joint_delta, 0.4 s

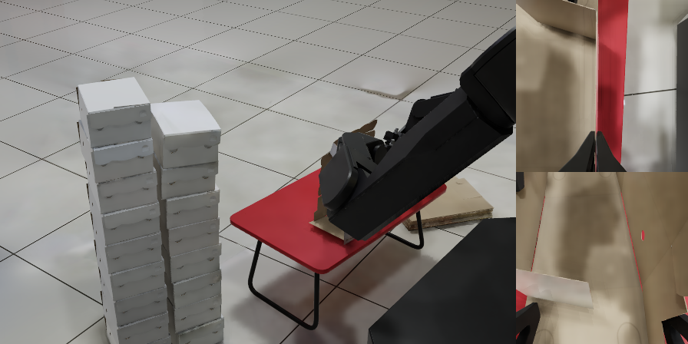R joints -36 29 47 -43 13 62 -32, 439 -201 35, 10 81 -58, 99 -13 0, 88. L joints 38 -5 -63 64 30 -42 -60, 379 -80 66, -3 -34 -94, -100 5 2, 1. Camera -272 1057 871, 58 -65 -49, -75 -66 -1

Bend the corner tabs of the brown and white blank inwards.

R495498514499509502486486 L500500500500500500500499
